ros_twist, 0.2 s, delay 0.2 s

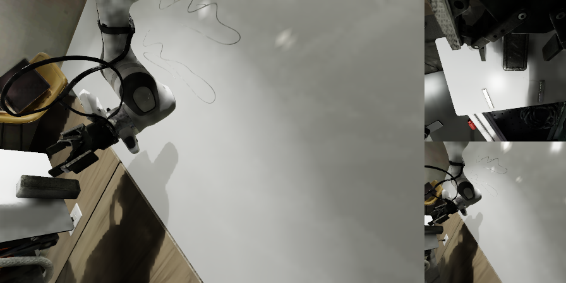R 364 31 133, -61 10 -79, -18 -98 2, 88. Camera 149 -445 511, 84 49 -24, 53 -66 53

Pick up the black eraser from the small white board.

twist: {linear: {x: 0.001, y: -0.003, z: -0.012}, angular: {x: 0.00, y: 0.00, z: 0.00}}
gripper: {position: 0.088}
